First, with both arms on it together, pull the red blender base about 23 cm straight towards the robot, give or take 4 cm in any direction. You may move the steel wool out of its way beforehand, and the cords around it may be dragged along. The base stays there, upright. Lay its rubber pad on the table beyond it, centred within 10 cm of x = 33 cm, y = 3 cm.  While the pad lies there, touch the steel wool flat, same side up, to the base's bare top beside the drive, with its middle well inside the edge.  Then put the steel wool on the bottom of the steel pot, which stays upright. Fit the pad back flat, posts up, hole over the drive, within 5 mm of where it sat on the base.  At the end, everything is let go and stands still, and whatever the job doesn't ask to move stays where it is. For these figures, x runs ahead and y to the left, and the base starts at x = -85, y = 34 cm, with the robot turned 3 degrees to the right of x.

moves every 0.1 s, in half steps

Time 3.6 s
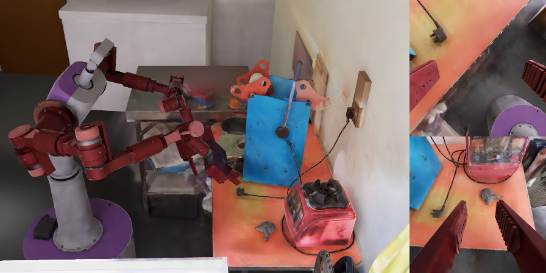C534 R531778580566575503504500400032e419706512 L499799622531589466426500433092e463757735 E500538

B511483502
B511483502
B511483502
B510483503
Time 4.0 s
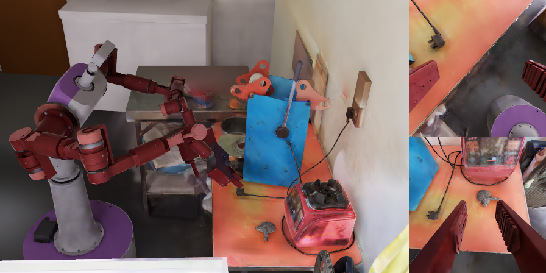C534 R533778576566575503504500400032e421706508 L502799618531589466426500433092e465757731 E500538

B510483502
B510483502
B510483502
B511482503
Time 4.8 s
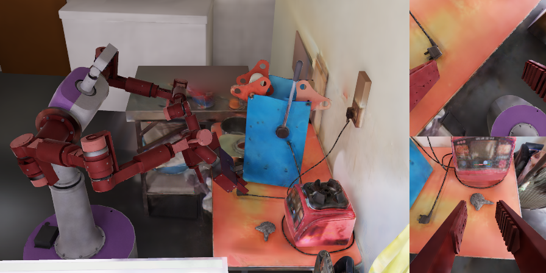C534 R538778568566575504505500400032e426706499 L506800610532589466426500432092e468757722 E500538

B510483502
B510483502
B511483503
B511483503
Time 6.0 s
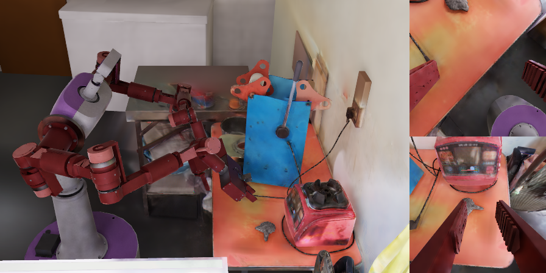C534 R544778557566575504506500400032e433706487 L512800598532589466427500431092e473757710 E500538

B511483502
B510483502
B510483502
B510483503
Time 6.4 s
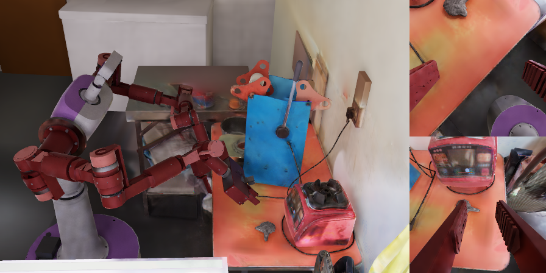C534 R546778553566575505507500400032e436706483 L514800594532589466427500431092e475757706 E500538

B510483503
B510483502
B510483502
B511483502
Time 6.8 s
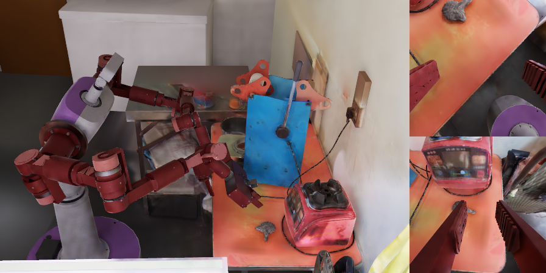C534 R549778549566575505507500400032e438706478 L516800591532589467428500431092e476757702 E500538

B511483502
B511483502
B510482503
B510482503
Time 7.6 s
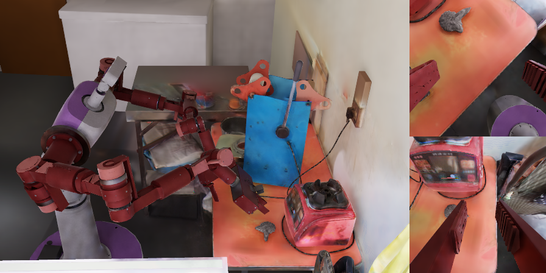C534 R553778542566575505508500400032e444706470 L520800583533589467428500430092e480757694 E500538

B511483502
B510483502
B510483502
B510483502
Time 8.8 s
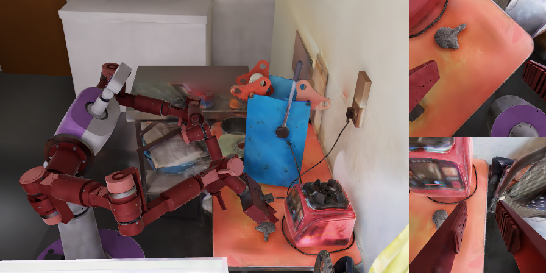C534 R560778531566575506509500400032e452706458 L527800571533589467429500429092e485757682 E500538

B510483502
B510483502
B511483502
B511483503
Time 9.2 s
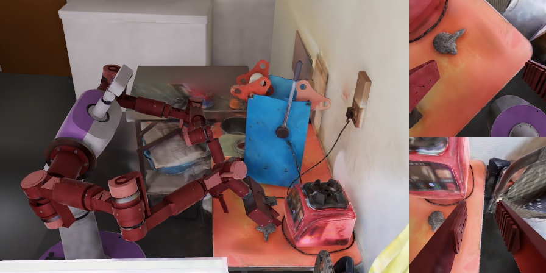C534 R562778527566575506510500400032e454706453 L529800567533589467429500429092e487757678 E500538

B511483503
B510483503
B510482502
B510482502
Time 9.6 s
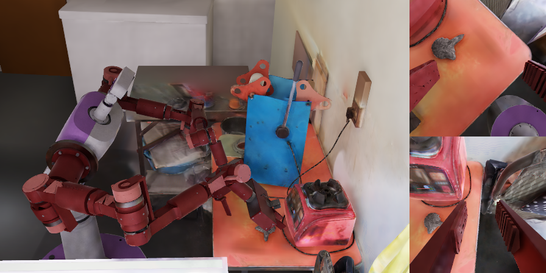C534 R565778524566575507510500401032e457706449 L531800564533589468430500429092e488757674 E500538

B510482502
B511483502
B511483502
B511483502
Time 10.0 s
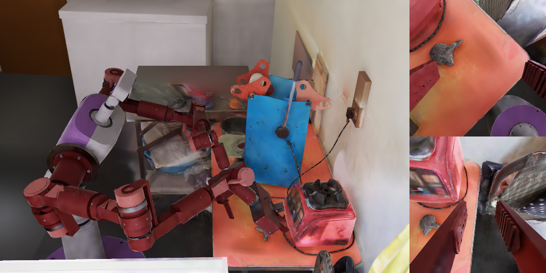C534 R567778520566575507510500401032e459706445 L533800560533589468430500429092e490757670 E500538

B510483502
B510483502
B510483502
B510483503
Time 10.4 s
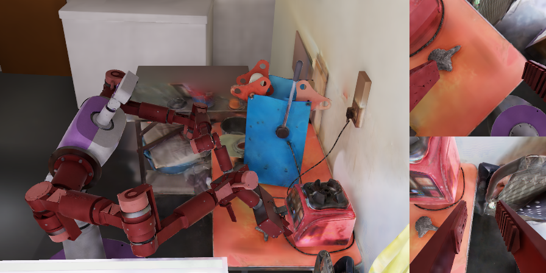C534 R570778516566575507511500401032e462706441 L536800556533589468430500428092e492757666 E500538

B508487502
B505491501
B503495501
hold
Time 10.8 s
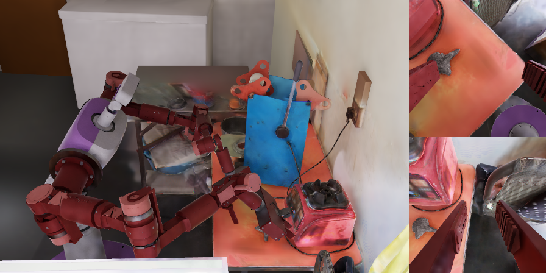C534 R571778514566575507511500401032e464706439 L537800554533589468430500428092e493757664 E500538

hold
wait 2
L506506504500492500500
L515514509500482500500
L523524516500470498500
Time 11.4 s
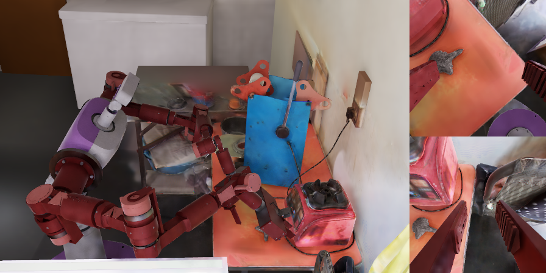C534 R571778514566575507511500401032e464706439 L539801555537588471438500421092e493758663 E500538

L532532522500460496500
L540544527500448496500
L548550533500438496500
L551552537500436496500
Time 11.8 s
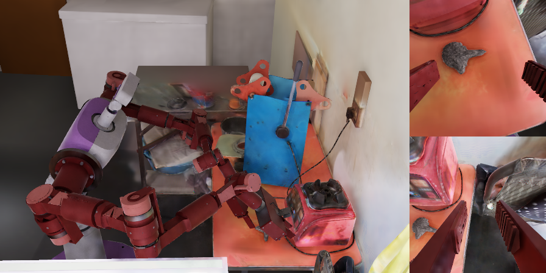C534 R571778514566575507511500401032e464706439 L549811562548587488476500403092e491761657 E500538

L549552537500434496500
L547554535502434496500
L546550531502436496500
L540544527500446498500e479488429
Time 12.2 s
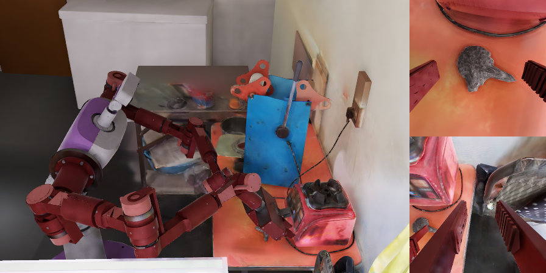C534 R571778514566575507511500401032e464706439 L559822570550586514525501403092e486762643 E500538

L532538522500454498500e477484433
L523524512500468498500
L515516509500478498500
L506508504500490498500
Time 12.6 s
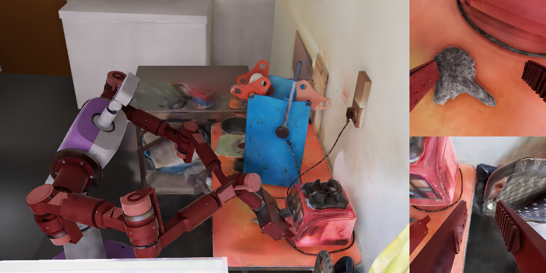C534 R571778514566575507511500401032e464706439 L564827573547585525546500411092e482761633 E500538

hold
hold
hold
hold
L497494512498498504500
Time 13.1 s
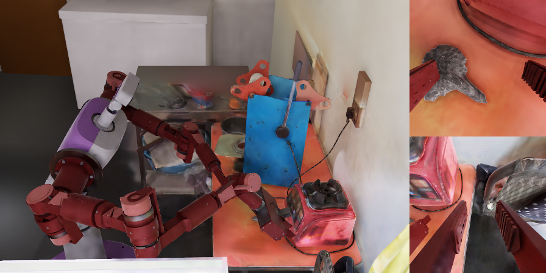C534 R571778514566575507511500401032e464706439 L564827573547585524546500411092e483761634 E500538

L492488527495496508500
L487492545491492515500
L486498559489490519500
L490506551491490517500e524492556
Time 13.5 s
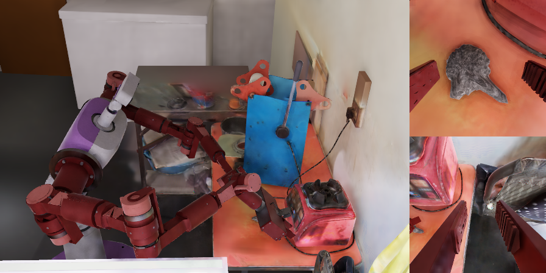C534 R571778514566575507511500401032e464706439 L561827583535591521551500414092e487761644 E500538

L493512537495494512500e515492539
L497504520496498504500
L498500506
hold
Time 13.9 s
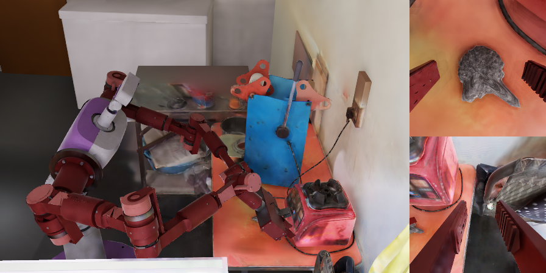C534 R571778514566575507511500401032e464706439 L560827586532593520553500415092e489760649 E500538

hold
hold
L502512500
L502522500
L500522500
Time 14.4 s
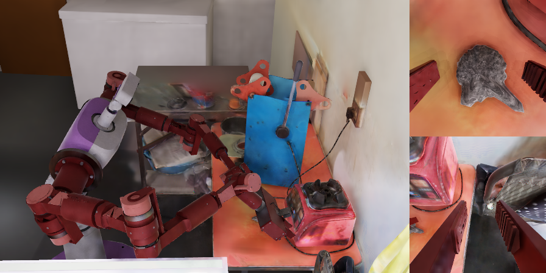C534 R571778514566575507511500401032e464706439 L560830586532593519553500415092e488761649 E500538

L500518500
L500514500
L500510500
L500508500e504490500
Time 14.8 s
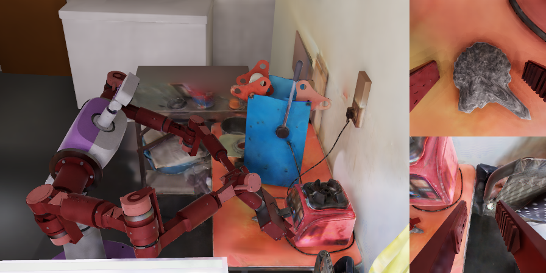C534 R571778514566575507511500401032e464706439 L560833586532593520553500415092e488762648 E500538

L500506500e504488500
L502500502502500500460
L500500500500500500460
L500500500500500500476
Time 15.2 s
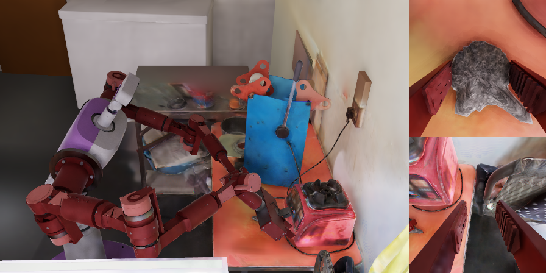C534 R571778514566575507511500401032e464706439 L560833586532593520553500415057e488761648 E500538

L500500500500500500489
L500500500500500500490
L500500500500500500490
L500500500500500500490
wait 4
L500484500
L500468500
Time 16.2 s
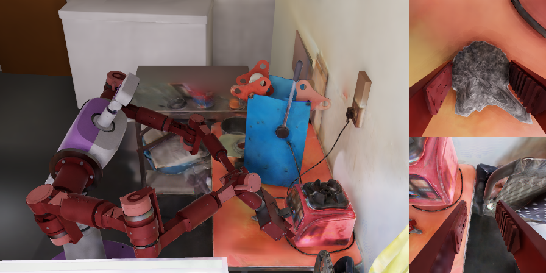C534 R571778514566575507511500401032e464706439 L560831586532593520553500415056e489761652 E500538

L485456513500510500490
L470450528500520500490
L442466556502538500490
L417484574502552500490
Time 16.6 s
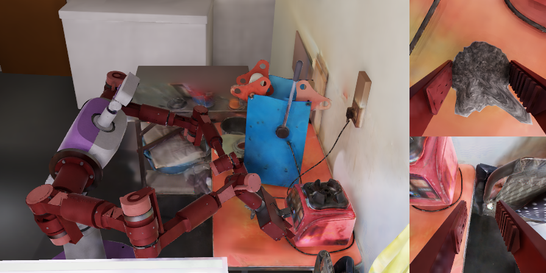C534 R571778514566575507511500401032e464706439 L551823593535593513532500405056e492760668 E500538

L412492584500554500490
L406496589500556500490
L406500587500554500490
L408502583498554500490
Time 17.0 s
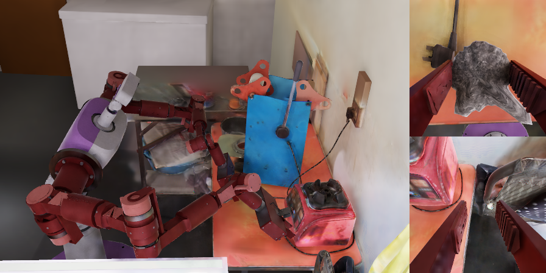C534 R571778514566575508511500401032e464706439 L530822610537593497490501401056e487766700 E500538

R500504502 L436524561498538500490
R500508504500498496500 L457544543500524502490
R503514508500498494500 L477544522500512502490
R503518508501498492500 L494536506
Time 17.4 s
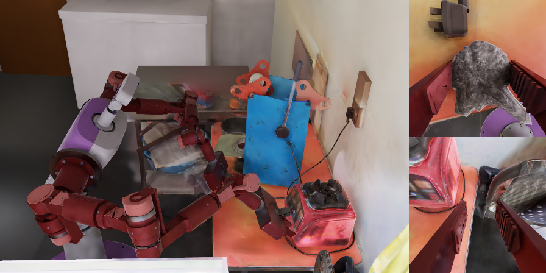C534 R572780517569572509512500401032e465707439 L522829618536593490474500403056e480770715 E500538

R503528510501498490500 L500528500
R503532512501498488500 L500520500e490524497
R503536516503498486500 L500510500500500500523e492522497
R505540518503496484500 L498504498500500500523
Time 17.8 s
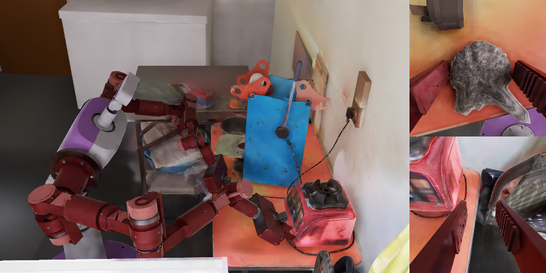C534 R573786519576565511513501401032e466711439 L522833618536593490475500403074e478773715 E500538

R505546520503496482500 L500500500500500500508
R503552522503496480500
R508552524503494478500 L502486500
R506558526503494478500 L506472500e502502494
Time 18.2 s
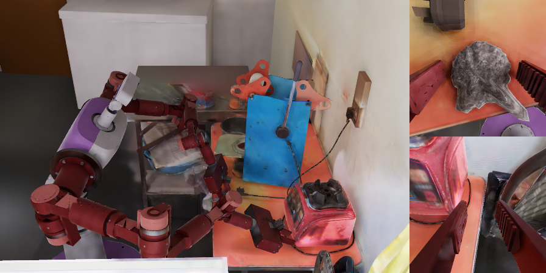C534 R575797523584552515516502401032e469721439 L522831619536593490475500403078e478773714 E500538

R506558524503496478500 L516454497500500496460e507498489
R504560526503496478500 L524440492500500494460
R504556524503496480500 L559462480497496480473
R504556524503494480500 L594486468494492464487
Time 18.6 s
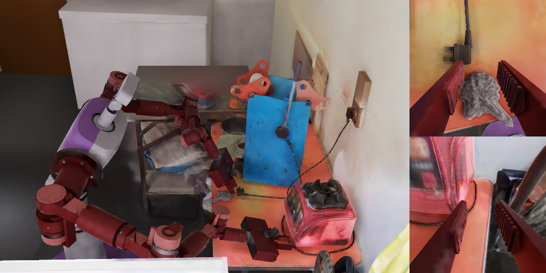C534 R576809529591537519520501402032e471738441 L533822616547588490477501403034e480772711 E500538

R501550522503496482500 L608498461493490458495
R501546518503496482500 L611500459491490456500e498534464
R501540518503496486500 L608500459491492456500e495536462
R503536514503498488500 L606500461493492458500
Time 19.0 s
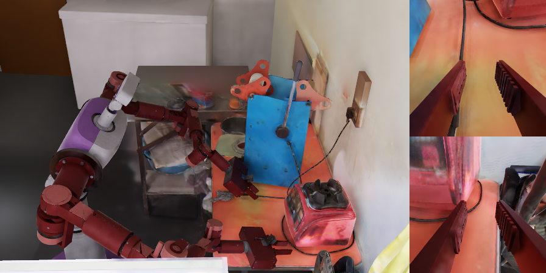C534 R577818533594525522523501403032e471753444 L557822607573568489485501401031e480777704 E500538

R503528512501498488500 L590500466496492464500
R501524510501498492500 L572500473496494470500
R501518508502500494500 L553500478497496478500
R500512506500500496500 L537498486497498486500
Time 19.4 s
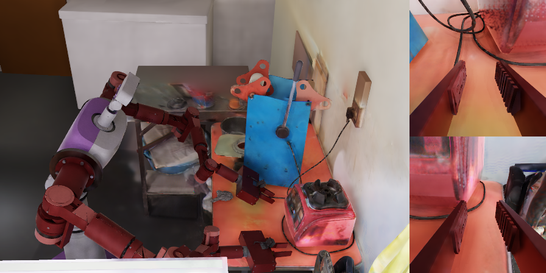C534 R577823535595518523524500403032e470760447 L572822602586551491490500401031e481781697 E500538

R500506504 L517498491498498494500
hold
hold
hold
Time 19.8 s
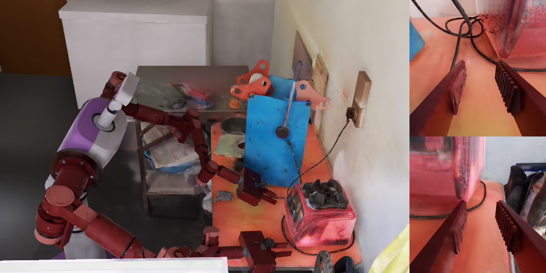C534 R577823535595518523524500403032e470761448 L573822601586550491490500400031e481781695 E500538

hold
R516504499 L516504495
R530508500 L529510488
R546508503 L546508491
R561504506 L560504494
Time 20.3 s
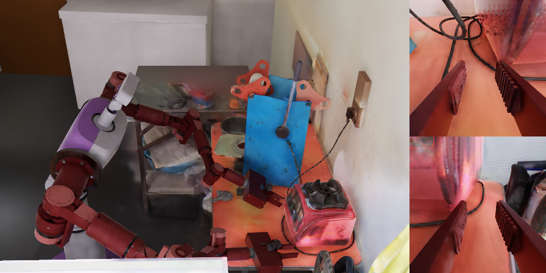C534 R585825535596518523524500403032e472762451 L580824600586550491491499400031e482780692 E500538

R565500508 L566500500
R565498510 L564496500
R553498509 L552496501
R540498505 L540498501
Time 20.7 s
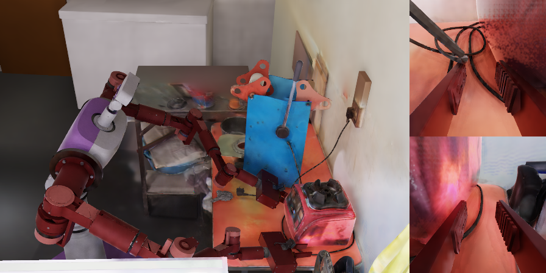C534 R598825536596518523524500403032e475763459 L593824600586550491491499400031e485778687 E500538

R521498509 L524498494
R507498512 L509498489
R501498510 L503498488
R501498510 L501498490
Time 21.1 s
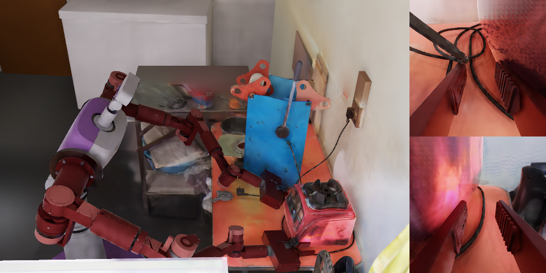C534 R599825538596518523523500403032e475763461 L595825600586551493492499400030e485777685 E500538

R499500508 L499498490
R497500508 L497498488
R497498508 L497498486
R495498510 L497498486
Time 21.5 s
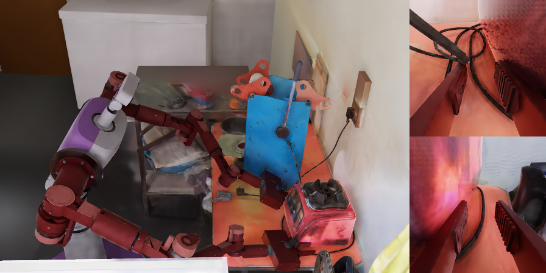C534 R599825538596518521522500402030e476763462 L594825600586551494493500400029e485777684 E500538

R495498512 L497498484
R495498512 L497498482
R495498510 L499498484
R497498508 L499498486
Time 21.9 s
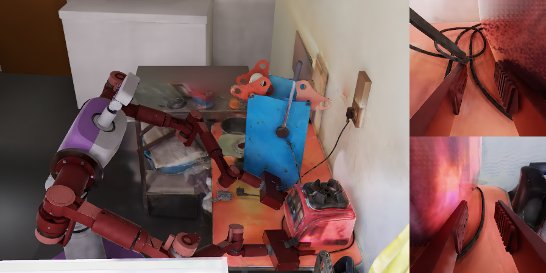C534 R599825538596518520521500402030e476763463 L594825600586551495494500400029e485777684 E500538

R497498508 L499498488
R497498510 L499498488
R497500510 L497496488 B501499495
R497500510 L498498492 B501499494
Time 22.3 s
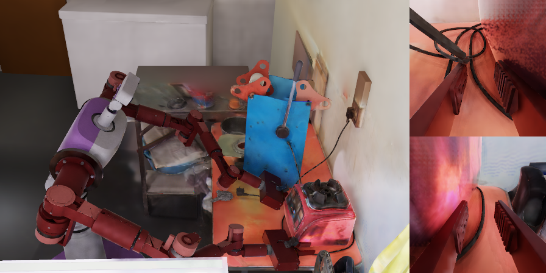C534 R599825538596518520521500402029e476763463 L594825600586551495494500400029e485777684 E500538

R497498514 L500498494 B501499493
R497498516 L498498494 B501499492
R497498516 L498498496 B501499491
R497498518 B501499490
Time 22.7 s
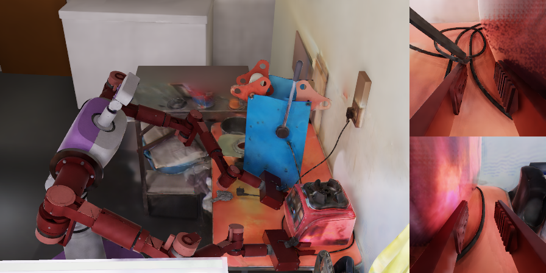C534 R600825538596518520520500402029e476763463 L594825600586551495494500400029e485777684 E500538

R497498518500494500500 B501499490
R497500518500494500500 L498498498 B501499490
R497500518 B501499490
R497498520 B501499490
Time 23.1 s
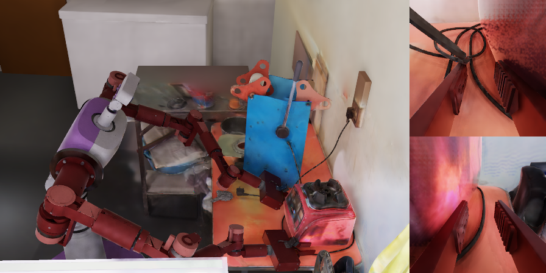C534 R600825538596518521521500402029e476763463 L594825600586551494494500400029e485777684 E500538

R497498520 B501499490
R497498520 B501499492
R497498518 L498496498
R497498514 L498498494
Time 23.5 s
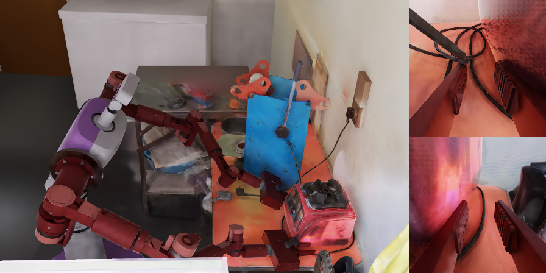C534 R599825538596518521521500402029e476763462 L594825600586551495494500400029e485777684 E500538

R497500512 L500498494
R497500512 L500498492
R497498510 L499498490
R497498510 L497496490
R497498510 L497498490
R497498510 L499498490
R497498510 L499498490
R497500510 L497498490
R497498510 L497498490
R497498510 L499496490
R496498508 L499496488
R497498510 L499498488
R497496510 L499496490
R497494510 L497492490
